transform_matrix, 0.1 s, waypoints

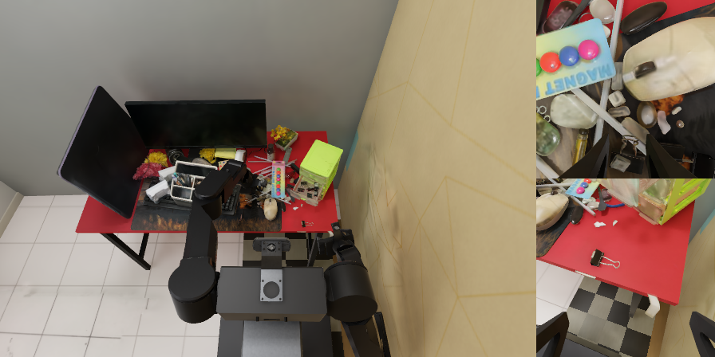R 310 -229 115, 74 26 -62, 33 -94 0, 99. L 552 77 44, -8 -47 -88, -95 31 -8, 30. Camera -183 -16 1323, 54 3 -84, 1 -100 -3
right matrix: 0.581 0.335 0.742 0.310 0.210 -0.942 0.261 -0.229 0.786 0.005 -0.618 0.115; gripper: 0.099
left matrix: -0.304 -0.949 -0.082 0.552 -0.828 0.306 -0.470 0.077 0.471 -0.075 -0.879 0.044; gripper: 0.030

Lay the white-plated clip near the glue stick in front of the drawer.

right matrix: 0.591 0.335 0.734 0.310 0.218 -0.942 0.254 -0.229 0.777 0.010 -0.630 0.114
left matrix: -0.307 -0.947 -0.094 0.550 -0.830 0.314 -0.460 0.076 0.465 -0.063 -0.883 0.040; gripper: 0.032
